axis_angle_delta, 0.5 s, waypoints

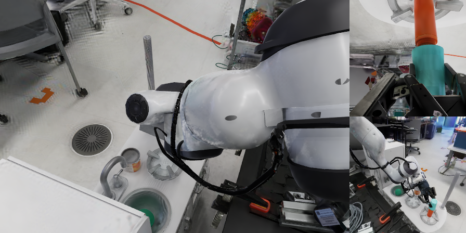R 586 -174 147, -3 -76 -65, 100 -4 -1, 43. Camera 345 430 813, 27 -60 -75, -91 -41 0

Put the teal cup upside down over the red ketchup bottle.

position: -0.1 0.0 -0.6; rotation: -0.42 -0.21 0.88 0.4; gripper: 0.4
